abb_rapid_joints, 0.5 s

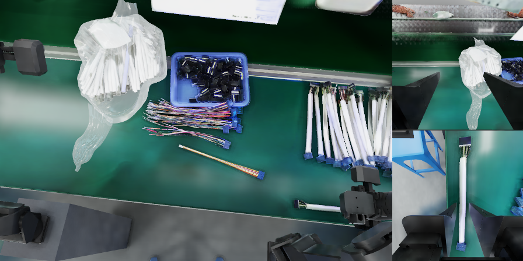R joints -57 91 49 -59 -7 -148, 128 -473 24, 0 21 -98, 100 0 0, 24. L joints -1 70 73 -44 0 -1, 352 304 271, 75 -2 -67, -1 -100 1, 86. Camera 28 -102 738, 36 4 -93, 11 -99 0
T_ROB_R: MoveAbsJ [-57.2,90.9,49.4,-58.6,-6.7,-147.6], vmax, fine, tool0;
T_ROB_R: g_MoveTo 24.0;
T_ROB_L: MoveAbsJ [-0.9,70.2,72.6,-44.2,0.3,-0.7], vmax, fine, tool0;
T_ROB_L: g_MoveTo 85.8;

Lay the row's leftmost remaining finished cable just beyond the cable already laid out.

T_ROB_R: MoveAbsJ [-57.0,87.4,54.2,-66.6,-6.5,-147.2], vmax, fine, tool0;
T_ROB_L: g_MoveTo 86.0;
